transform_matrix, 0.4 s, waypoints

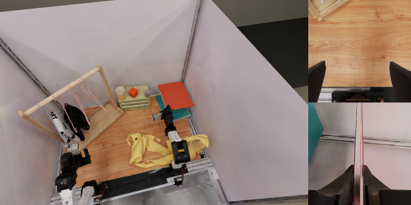R 461 -361 218, 99 -1 -13, 13 0 99, 10. L 173 303 282, 76 0 -65, 1 -100 0, 87. Camera -198 -96 1334, 54 -12 -83, -22 -98 0
right matrix: 0.013 0.129 0.991 0.461 1.000 -0.004 -0.013 -0.361 0.003 0.992 -0.129 0.218; gripper: 0.010
left matrix: 0.650 0.005 0.760 0.173 0.005 -1.000 0.003 0.303 0.760 0.002 -0.650 0.282; gripper: 0.087

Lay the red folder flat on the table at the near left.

right matrix: 0.012 0.036 0.999 0.464 1.000 0.000 -0.012 -0.361 0.000 0.999 -0.036 0.242; gripper: 0.000
left matrix: 0.650 0.005 0.760 0.173 0.005 -1.000 0.002 0.304 0.760 0.003 -0.650 0.281
